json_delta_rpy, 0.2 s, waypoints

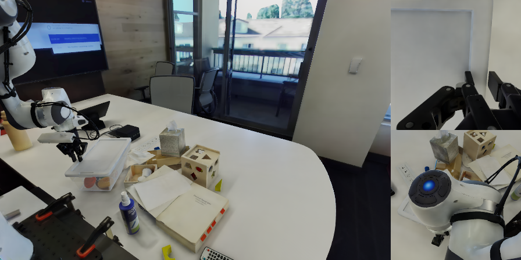R 397 360 129, 0 -1 -100, -48 87 -1, 26. Camera 8 -525 666, 77 45 -45, 50 -87 -1

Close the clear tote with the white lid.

{"arm": {"position": {"x": 1.0, "y": -0.3, "z": 2.4}, "rotation": {"roll": 0.3, "pitch": -0.1, "yaw": 0.1}, "grip": 0.00}}
